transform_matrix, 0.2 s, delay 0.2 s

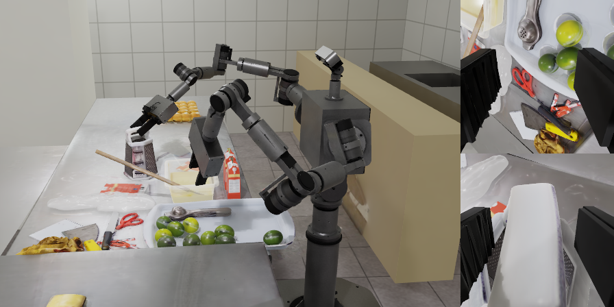R 669 -129 187, 74 38 -56, 46 -89 1, 54. L 464 427 224, 17 -53 -83, -24 79 -56, 51. Camera 514 1774 774, -10 -93 -34, -99 11 0
right matrix: 0.498 0.460 0.735 0.669 0.263 -0.888 0.377 -0.129 0.827 0.005 -0.563 0.187; gripper: 0.054
left matrix: -0.955 -0.242 0.174 0.464 -0.298 0.795 -0.529 0.427 -0.010 -0.557 -0.830 0.224; gripper: 0.051

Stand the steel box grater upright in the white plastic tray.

right matrix: 0.496 0.468 0.732 0.670 0.265 -0.884 0.386 -0.126 0.827 0.002 -0.562 0.187; gripper: 0.000
left matrix: -0.955 -0.242 0.174 0.464 -0.297 0.795 -0.529 0.427 -0.010 -0.557 -0.830 0.224; gripper: 0.050
